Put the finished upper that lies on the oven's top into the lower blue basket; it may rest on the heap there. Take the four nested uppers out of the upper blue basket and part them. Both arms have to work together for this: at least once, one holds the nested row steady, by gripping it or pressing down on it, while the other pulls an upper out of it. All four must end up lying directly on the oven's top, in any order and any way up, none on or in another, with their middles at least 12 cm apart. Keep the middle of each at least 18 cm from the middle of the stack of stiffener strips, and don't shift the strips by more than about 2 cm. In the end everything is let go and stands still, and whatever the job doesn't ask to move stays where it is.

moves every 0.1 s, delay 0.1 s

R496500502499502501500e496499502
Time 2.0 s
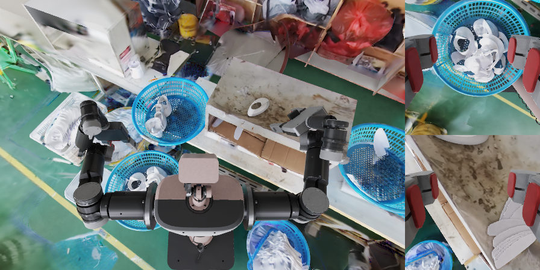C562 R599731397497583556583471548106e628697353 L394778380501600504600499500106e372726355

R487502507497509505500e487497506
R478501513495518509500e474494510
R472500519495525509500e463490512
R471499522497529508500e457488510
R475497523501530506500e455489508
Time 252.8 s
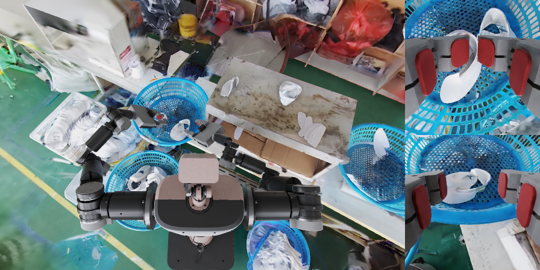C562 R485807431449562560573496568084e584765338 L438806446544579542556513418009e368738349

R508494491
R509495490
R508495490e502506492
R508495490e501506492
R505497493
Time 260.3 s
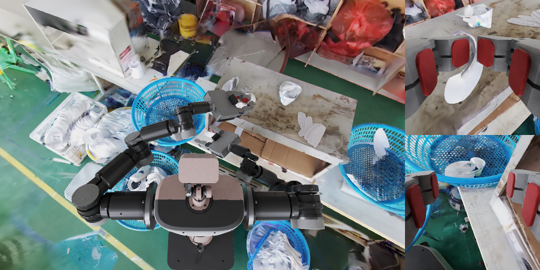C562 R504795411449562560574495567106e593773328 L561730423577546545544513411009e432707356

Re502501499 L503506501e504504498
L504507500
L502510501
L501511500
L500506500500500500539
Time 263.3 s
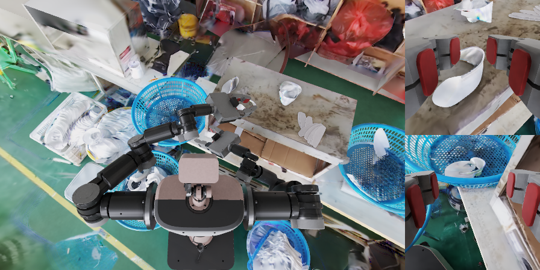C562 R504795411449562560574495567106e593773328 L563735424577547544544513411044e434711355

hold
hold
hold
hold
hold
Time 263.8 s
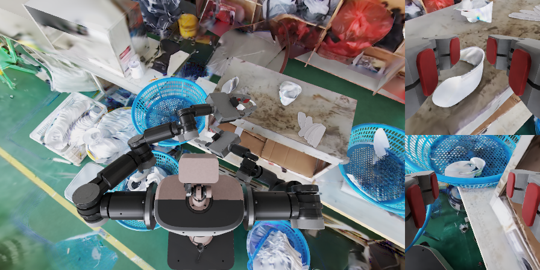C562 R504795411449562560574495567106e593773328 L563735424577547544544513411044e434711355

hold
hold
hold
hold
hold
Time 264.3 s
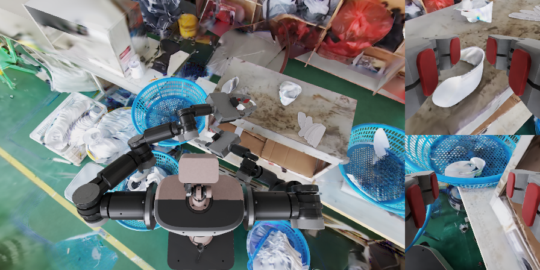C562 R504795411449562560574495567106e593773328 L563735424577547544544513411044e434711355

hold
hold
hold
hold
hold
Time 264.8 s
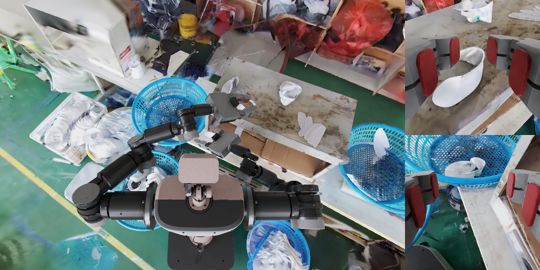C562 R504795411449562560574495567106e593773328 L563735424577547544544513411045e434711355

hold
L498494499500500500508
L496489498500500500507
L495487498
L496486498
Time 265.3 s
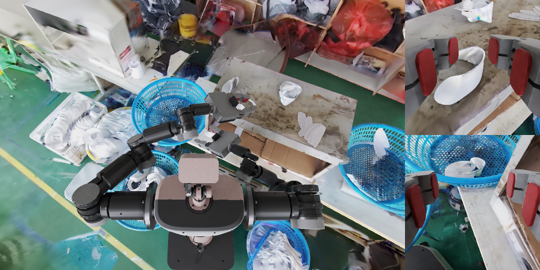C562 R504795411449562560574495567106e593773328 L562733424576547544544512411050e433710355

L496486497
L496489498
L495490497501500500540e502505499
L493489496501500500540e502506499
L495487495499500499527
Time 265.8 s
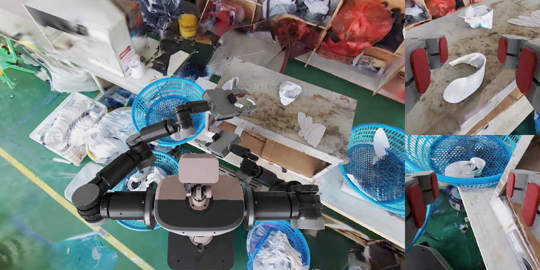C562 R504795411449562560574495567106e593773328 L559727423576547545544514411079e432708355

L493489496499500500515
L492489496500500500505
L493488496
L496493498
L499497500e503503499
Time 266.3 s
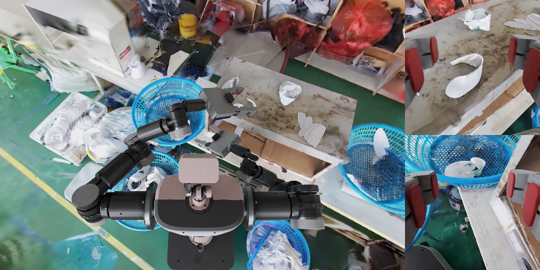C562 R504795411449562560574495567106e593773328 L556722420576547544544513411106e431707356

Le503504499
hold
hold
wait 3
L493501505e495502503
L473504519499496500500e483506508
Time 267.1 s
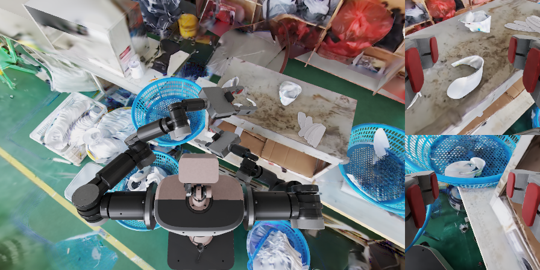C562 R504795411449562560574495567106e593773328 L555720420576547545544513411106e431707356

L447507535499492501500e468509513
L426511543499490502500e455512515
L410512545499489503500e446513513
L401513541499488503500e441512509
L402511533500488504500e441510504
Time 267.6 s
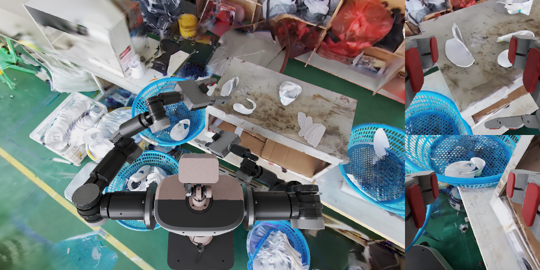C562 R504795411449562560574495567106e593773328 L524724437568550554555513418106e413712362

L413510523500490504500e449507499
L431507514501492503500e459505497
L458505507501495503500e475503497
L484502503e492500499
L497500500
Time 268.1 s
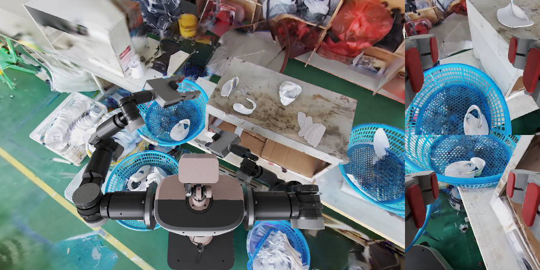C562 R504795411449562560574495567106e593773328 L484729448555553564567518428106e389716362

hold
hold
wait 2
L500508504498498499500e503503500
L498529512493493497500e509511501
L495556519487486496500e518521500
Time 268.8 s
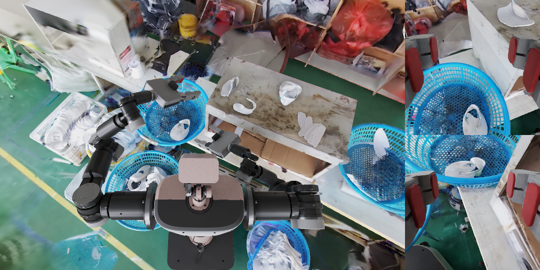C562 R504795411449562560574495567106e593773328 L484732449554554564569515429106e390718362

L494582521483481496500e526529498
L493600516481478497500e530535495
L491611506481477498500e533538491
L491613493482477499500e534539486
L491608482484478501500e533536483
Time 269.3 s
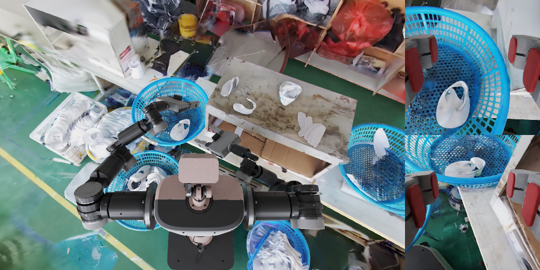C562 R504795411449562560574495567106e593773328 L479781458532572562592491462106e404734359

L491596475487481503500e530531481
L494577473491485503500e525525482
L498556476494489502500e519519484
L499533484496494501500e511511490
L500512494e504504496
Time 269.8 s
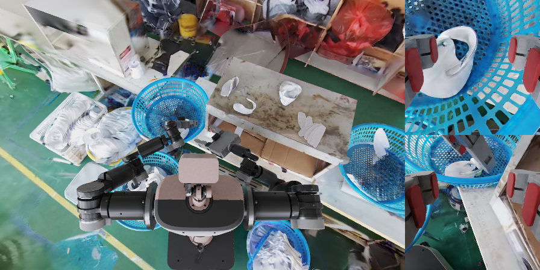C562 R504795411449562560574495567106e593773328 L475822446512583554599490492106e417748351

L500502499
hold
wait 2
R501498501e502499502
R502494503499500501500e501495508
R504487506497501501500e499489517
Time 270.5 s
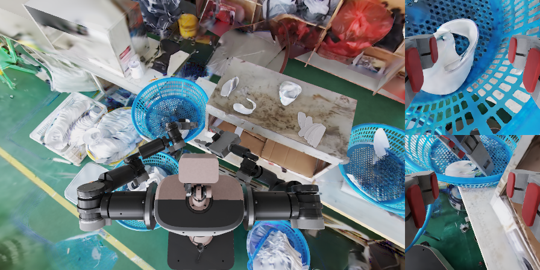C562 R503795410449563559573496568106e593772330 L475824445512584553599490493106e419748350

R505478509496501500500e496481526
R505469509497501500500e494474532
R505462507497501499500e494468535
R506459502497500498500e493461536
R507452498498499498500e493456535
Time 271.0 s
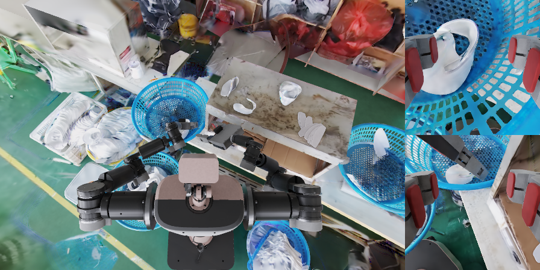C562 R506784413451567555574500567106e591762342 L475824445512584553599490493106e418748350

R509448492498498496500e493449533
R511447488500497494500e492445529
R515448484502496493500e493444523
R519447481504496492500e493443517
R521451481505497490500e492443512
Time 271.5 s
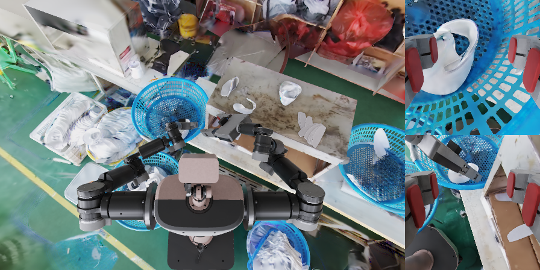C562 R514756406456574551571493570106e587732359 L475824445512584553599490493106e418748350

R523453482506497490500e492445507
R523459484507497490500e494452502
R522464487508498491500e495459499
R519470490507498492500e496467497
R515479493505499494500e497476497
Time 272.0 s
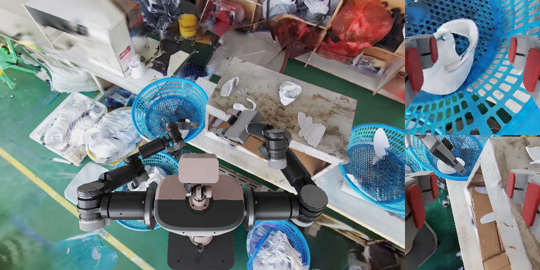C562 R527735397468575558564472572106e584707361 L475824445512584553599490493106e418748350

R508486496503500497500e498486498
R503494499e499495499
hold
hold
hold
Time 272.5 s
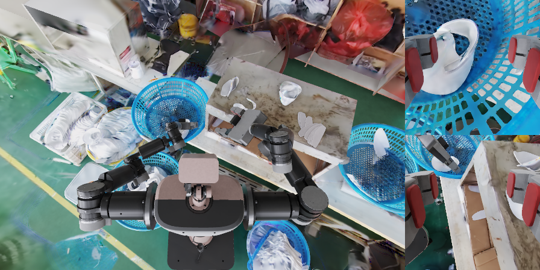C562 R530730395471574560562467571106e583701360 L475824445512584553599490493106e418748350

hold
R503500505499504502500e501501500
R513502518496515505500e504501501
R528504532493528509500e508501502
R542507541492538512500e510501502
R555509546492544513500e512501502
R563509544494545512500e512501502
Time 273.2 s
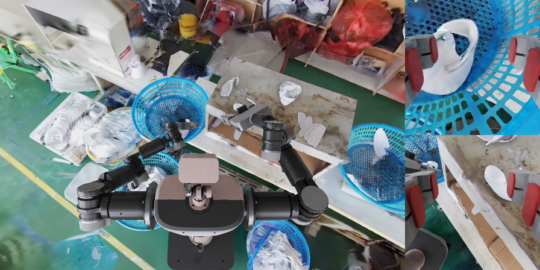C562 R544732410488577563592485535106e586701361 L475824445512584553599490493106e418748350

R562509534497541510500e510501501
R553508524499533507500e509501501
R534505513500520503500e505500501
R513502505500508501500e502500500
R502501501
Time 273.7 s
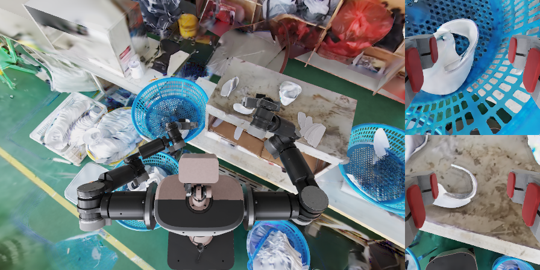C562 R569735424513579560598500478106e591701362 L475824445512584553599490493106e418748350

hold
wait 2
R501505503500498500460
R502510506500497500460
R502512507500497500481
R502512506500497500484
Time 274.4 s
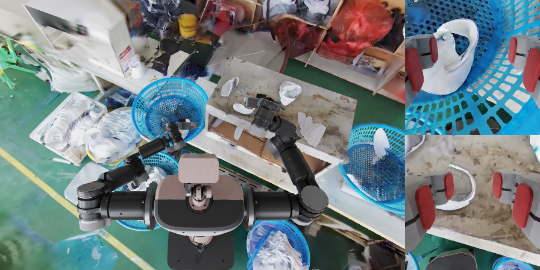C562 R570737426512579560598500480051e593704362 L475824445512584553599490493106e418748350

R503513505
R502514505
R501514505
R501509502
R501508502
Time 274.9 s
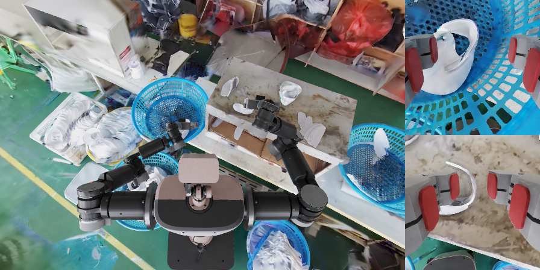C562 R571743429511579560598501482047e596709363 L475824445512584553599490493106e418748350

R501510503
R501510503
R501509503
R501506502
R500503500499500500465
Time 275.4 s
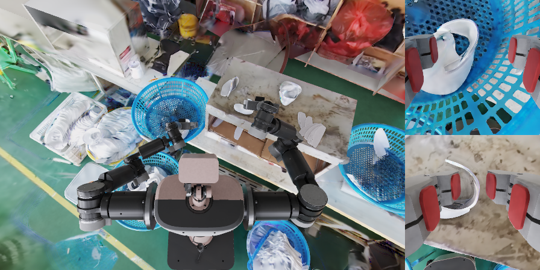C562 R571748431511579560598501481043e597712363 L475824445512584553599490493106e418748350

R500501500499500500469
hold
R500500500500500499509
hold
hold
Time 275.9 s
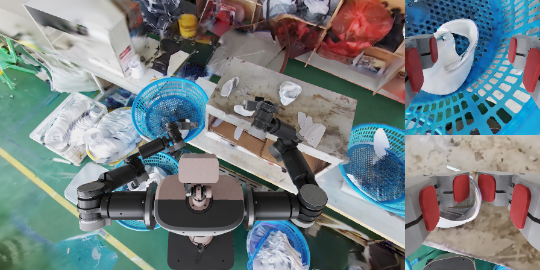C562 R571748431511580560598501482009e597713363 L475824445512584553599490493106e418748350

hold
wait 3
R500495498
R499489496
R499486495
R499486495
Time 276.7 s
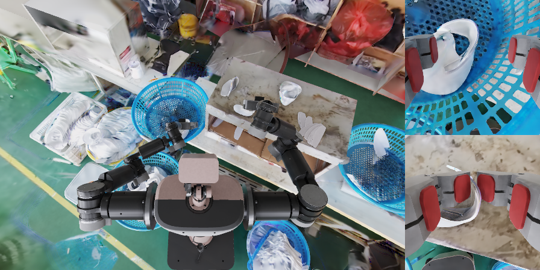C562 R571746430511580559598500482008e596711363 L475824445512584553599490493106e418748350

R499486496
R499489497
R499494498
hold
hold
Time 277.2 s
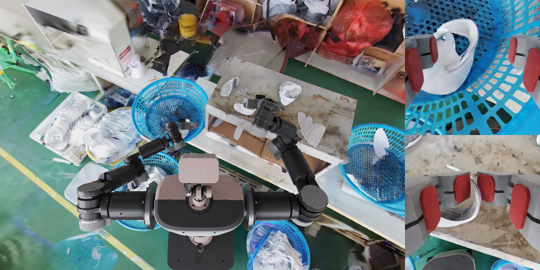C562 R570741428511580560598500482008e595706362 L475824445512584553599490493106e418748350

hold
R502499503e503499500
R508497511499499499500e508493499
R515494520498498499500e514486498
R523490526497498499500e518480497
R528486530497498500500e520476495
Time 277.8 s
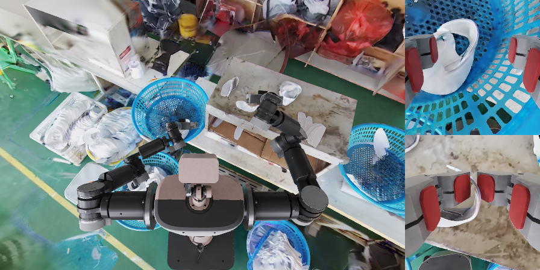C562 R573740432511581558599498484008e598704362 L475824445512584553599490493106e418748350

R531484530499498502500e521476493
R531483527500499503500e520480493
R526485522500499503500e514483493
R518492512500500502500e509490496
R507496504e505497498
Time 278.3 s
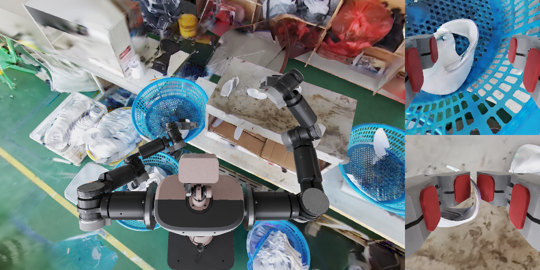C562 R589732448506582556599501489009e607692359 L475824445512584553599490493106e418748350

hold
hold
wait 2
R499501504e500500500
R495504513501499501500e497500500
R492507523501497501500e493499501
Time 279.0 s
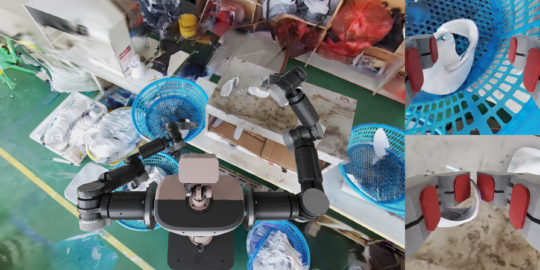C562 R589731450505582557599503489009e608691358 L475824445512584553599490493106e418748350

R493510530501497500500e488497501
R496512533502497500500e487497501
R499513533503497499500e488497500
R503512530503498498500e488496500
R505510523502498497500e488495499
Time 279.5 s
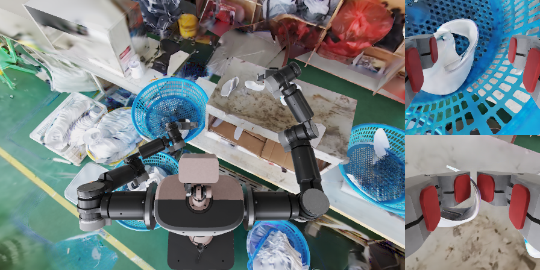C562 R586736465501580560600503494009e603690359 L475824445512584553599490493106e418748350

R504506513e491496499
R502502504e496498500
hold
hold
hold
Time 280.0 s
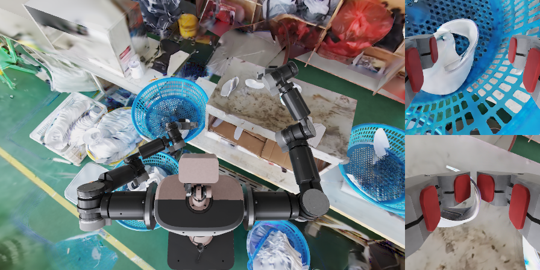C562 R588739472502579562600500496009e600688358 L475824445512584553599490493106e418748350

hold
R500506502
R500511505
R500509503
R500509503
R500513504
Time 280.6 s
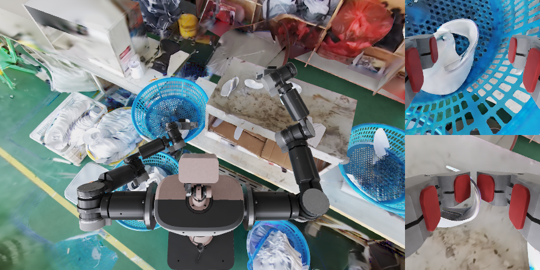C562 R588741473502578562600500497009e600690359 L475824445512584553599490493106e418748350

R500509502
R500504501500500500540
R500501500500500500540
R500501500500500500512
hold
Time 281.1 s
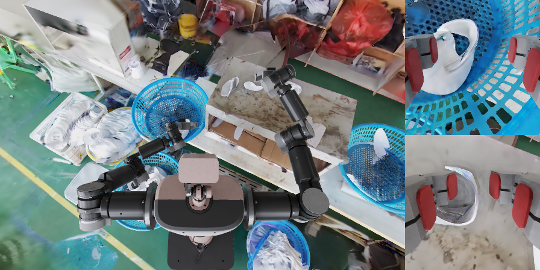C562 R588744474502578562600500497049e600692360 L475824445512584553599490493106e418748350

hold
R500500500500500500505
hold
hold
R500500500500500500505
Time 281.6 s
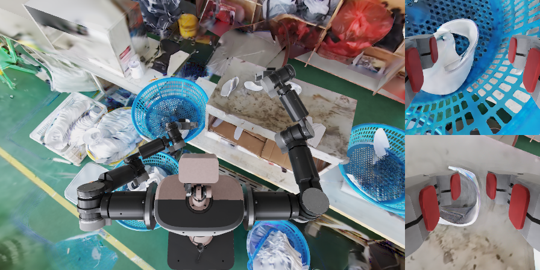C562 R588744474502578562600500497046e600692360 L475824445512584553599490493106e418748350

hold
hold
hold
R500500500500500500505
hold
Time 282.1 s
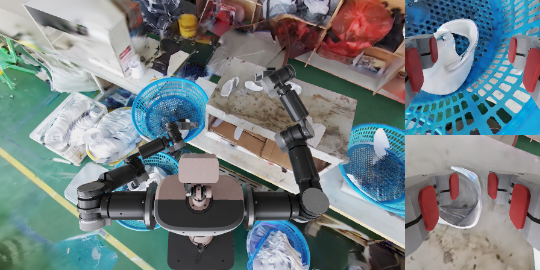C562 R588744474502578562600500497048e600692360 L475824445512584553599490493106e418748350

hold
hold
hold
hold
hold
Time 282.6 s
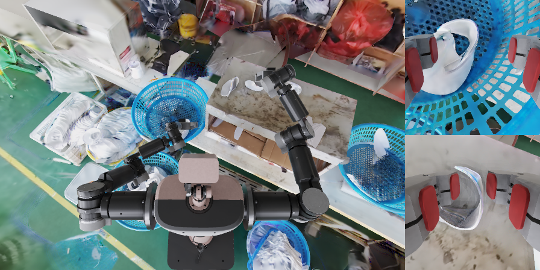C562 R588744474502578562600500497046e600692360 L475824445512584553599490493106e418748350

R500500500500500500505
hold
hold
hold
hold
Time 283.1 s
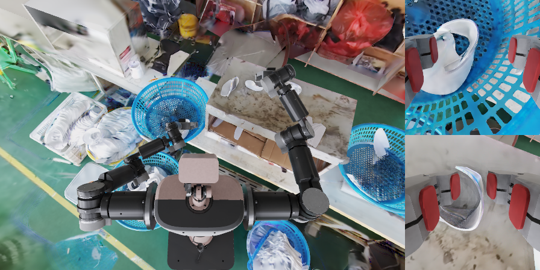C562 R588744474502578562600500497047e600692360 L475824445512584553599490493106e418748350

hold
hold
R500500500500500500505
hold
hold
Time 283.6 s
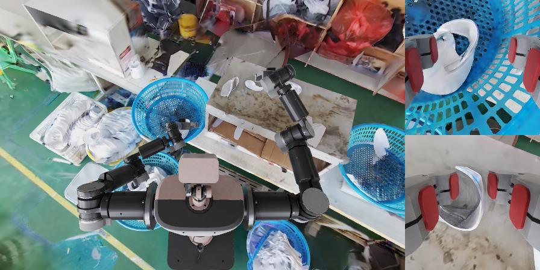C562 R588744474502578562600500497046e600692360 L475824445512584553599490493106e418748350

hold
hold
hold
hold
hold
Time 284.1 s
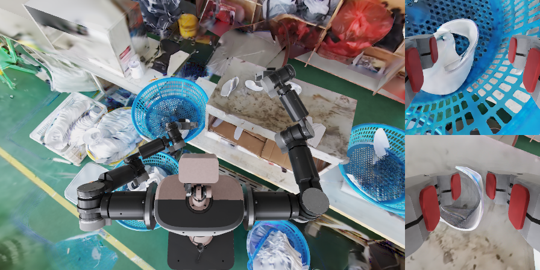C562 R588744474502578562600500497043e600692360 L475824445512584553599490493106e418748350

hold
hold
hold
R500500500500500500505
hold
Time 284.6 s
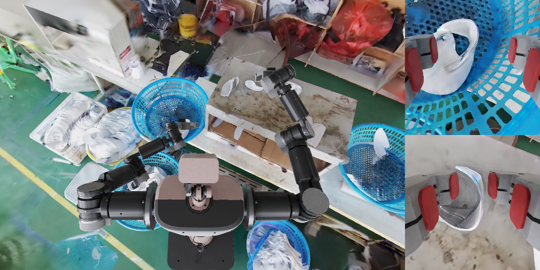C562 R588744474502578562600500497049e600692360 L475824445512584553599490493106e418748350

hold
hold
R500500500500500500505
R500494498
R500488497
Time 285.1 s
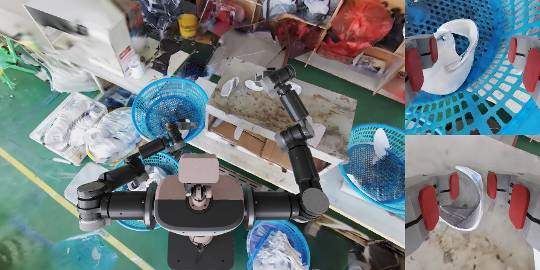C562 R588744474502578562600500497045e600692359 L475824445512584553599490493106e418748350

R500485497500500500508
R500485497500500500505
R499486497
R499486496500500500540
R499486494500500500540
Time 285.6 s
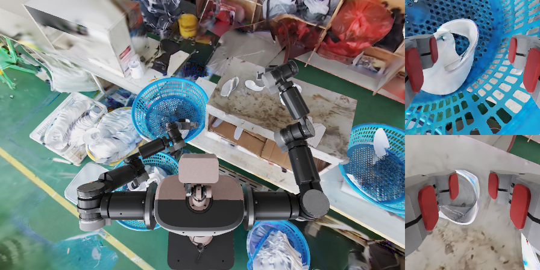C562 R589739472503579561600500496050e598686358 L475824445512584553599490493106e418748350

R499486494501500500533e508494498
R500487494501500500520e508494498
R503488494500500499507
R500491496
R500495498
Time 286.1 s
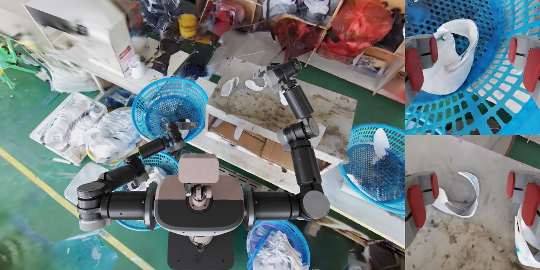C562 R588732469503579562600500496106e599682356 L475824445512584553599490493106e418748350

hold
hold
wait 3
R499499499e502500500
R499496494499499502500e506500500
R499493488499498503500e511501500
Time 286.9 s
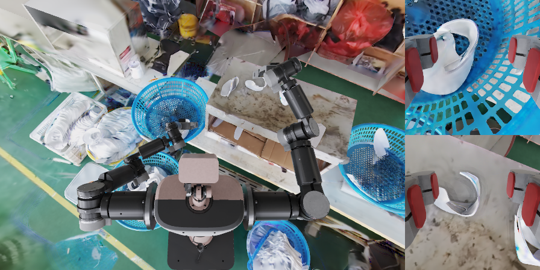C562 R588731468502579561600500496106e599681355 L475824445512584553599490493106e418748350

R500488484499498503500e518503500
R503485479499498503500e518502499
R506480475500498503500e523503498
R512479471500498502500e525503497
R518477468501498501500e526503495
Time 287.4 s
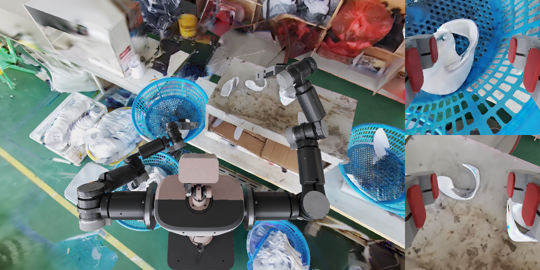C562 R590722457496579561600505500106e609682354 L475824445512584553599490493106e418748350

R523476467e527504494
R528477466503500500500e527504493
R531480466504500498500e526507493
R533479469504500497500e523504492
R532485471503502497500e519503492
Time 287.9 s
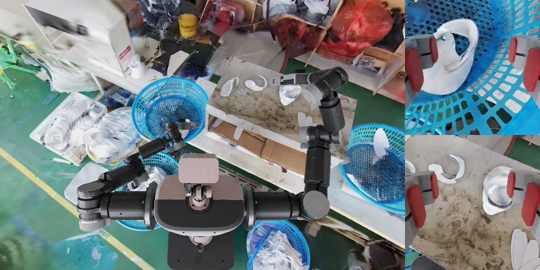C562 R603710438496577564600504502106e623684351 L475824445512584553599490493106e418748350

R527488476504502497500e516504493
R520491483503501498500e512503495
R512495490501501499500e507501497
R505498497e503501499
hold
